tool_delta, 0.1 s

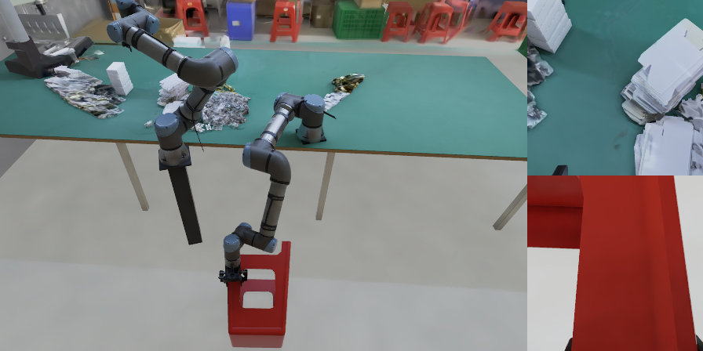R -145 1555 798, 0 98 -19, -100 -1 -5, 71. L -626 674 1624, -14 87 46, 97 2 25, 87. Camera 1838, 0 69 72, 100 0 0

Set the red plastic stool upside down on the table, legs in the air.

R520492465490490497460
